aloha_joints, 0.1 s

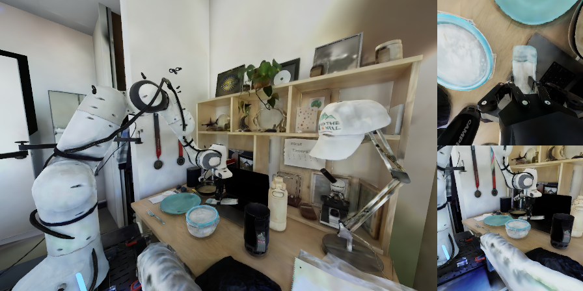R joints 6 25 -4 -120 2 146 52, 591 21 78, 2 0 -100, 79 61 1, 42. Camera 89 -570 505, 64 76 -12, 77 -64 0
[0.100, 0.433, -0.066, -2.090, 0.031, 2.545, 0.912, 0.48]

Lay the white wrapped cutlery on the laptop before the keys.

[0.099, 0.516, -0.100, -1.997, 0.054, 2.513, 1.021, 0.03]
